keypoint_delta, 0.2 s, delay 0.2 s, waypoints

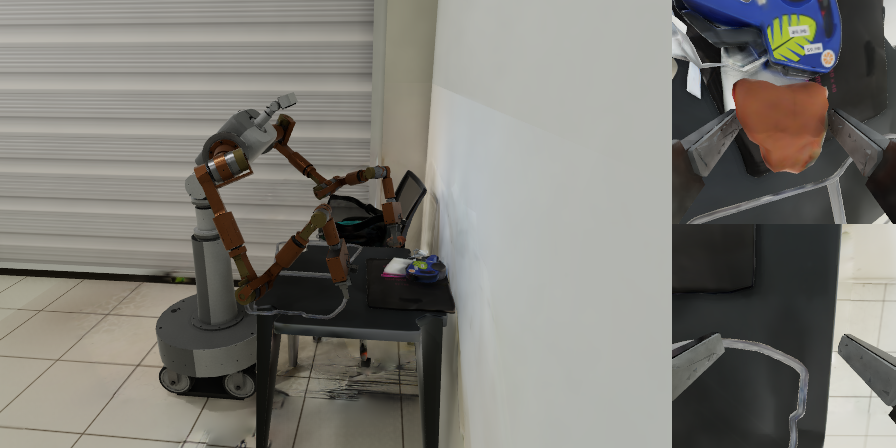R 39 710 1316, 27 96 -2, -11 1 -99, 84. L 253 677 1679, 17 92 -36, -35 -28 -89, 65. Camera 809, 0 34 94, 100 0 0

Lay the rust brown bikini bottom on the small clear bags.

R500500500499500500500500500 L505510500503502506497498494
